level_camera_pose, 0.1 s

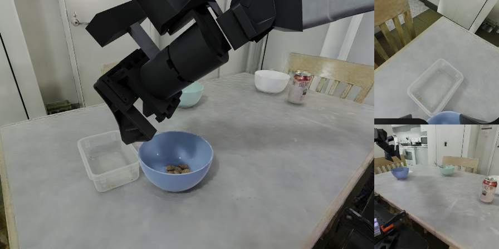R -75 180 329, -71 61 35, 28 -21 94, 74. Camera 323, 2 47 88, 100 -4 0
R481545332429561535528479594074

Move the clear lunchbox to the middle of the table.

R476553328431565531521476595074
